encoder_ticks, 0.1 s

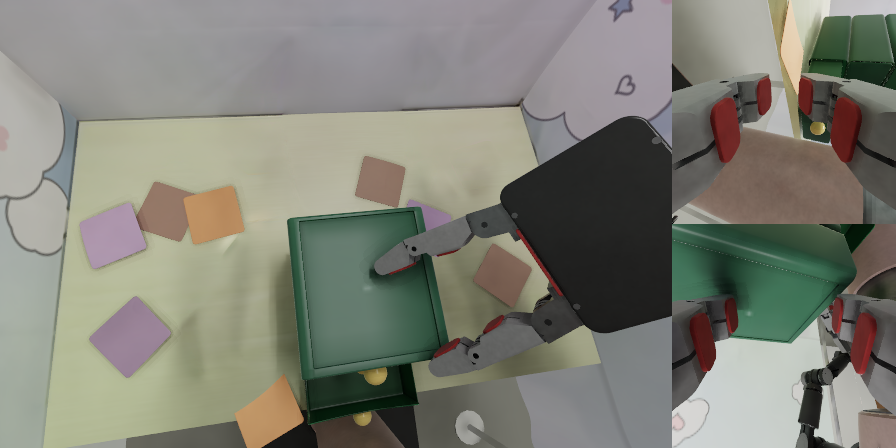R joints -46 104 -119 105 64 -119 -30, 274 -36 246, -26 61 -75, -94 -33 6, 106. L joints -69 -86 -74 -38 18 128 106, 67 159 8, 81 -49 -33, 28 -17 94, 35. Camera 285 102 629, 26 -14 -95, -11 -99 12
1521,3234,693,3244,2773,692,1706,106,1265,1074,1201,1620,2253,3501,3254,35

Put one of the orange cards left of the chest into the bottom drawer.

1521,3234,693,3244,2773,692,1706,106,1267,1076,1201,1644,2252,3491,3247,40
